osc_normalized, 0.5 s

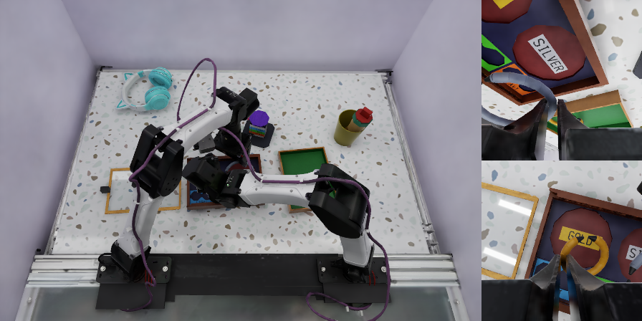R 259 124 87, 72 34 -60, 36 -93 -9, 9. L 309 3 80, -9 -4 -100, 90 -42 -6, 10. Camera -170 24 964, 48 -1 -88, 0 -100 1

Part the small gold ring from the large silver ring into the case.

[0.049, 0.040, -0.032, -0.416, -0.043, 0.369, 1.00, 0.054, -0.076, -0.074, 0.005, -0.239, -0.366, 1.00]
